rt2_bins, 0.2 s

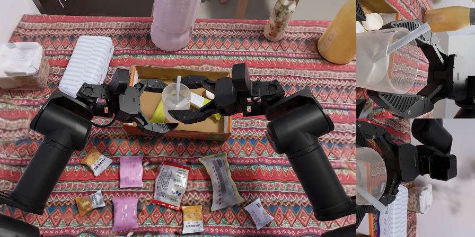R 529 9 175, 11 93 -34, 99 -12 0, 74. L 528 -7 125, 12 -92 -38, -99 -13 1, 104. Camera 151 5 877, 42 -1 -91, 0 -100 1

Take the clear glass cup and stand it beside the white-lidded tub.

0 128 128 128 128 128 128 176 128 128 128 128 127 127 108
